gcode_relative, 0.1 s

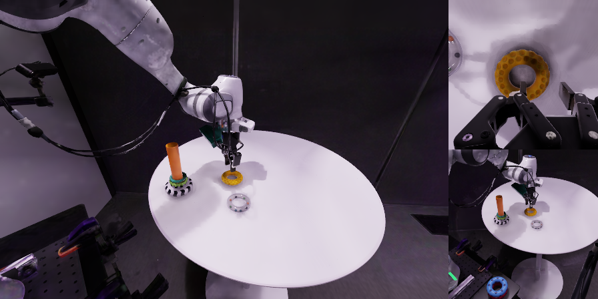R 678 -7 50, 1 0 -100, 34 94 0, 46. Camera 254 -418 454, 60 63 -48, 72 -69 -1

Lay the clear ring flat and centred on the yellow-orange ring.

G91 G1 X-8.9 Y-11.9 Z6.5 A0.0 B0.0 C0.0 S46.4
